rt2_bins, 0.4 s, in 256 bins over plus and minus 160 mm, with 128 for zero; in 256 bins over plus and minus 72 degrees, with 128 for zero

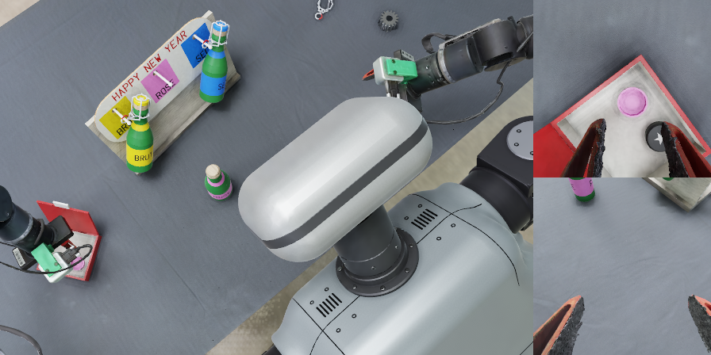R 243 -270 197, 41 58 -70, 81 -59 -1, 68. L 417 371 55, -35 1 -94, 2 100 0, 37. Camera 90 121 1064, 18 -15 -97, -64 -76 0

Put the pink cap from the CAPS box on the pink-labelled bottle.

0 128 128 128 128 128 128 48 124 128 115 128 128 128 143
